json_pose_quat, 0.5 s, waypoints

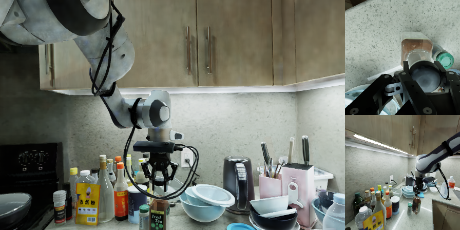R 672 21 202, -1 2 -100, -13 99 2, 40. Camera 1 -313 469, 92 38 -1, 38 -92 -2
{"arm": {"position": [0.672, 0.021, 0.202], "rotation": [0.004, 0.067, -0.998, -0.011], "gripper": 0.040}}

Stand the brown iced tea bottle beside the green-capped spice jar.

{"arm": {"position": [0.673, 0.021, 0.194], "rotation": [-0.001, 0.069, -0.998, 0.000], "gripper": 0.000}}
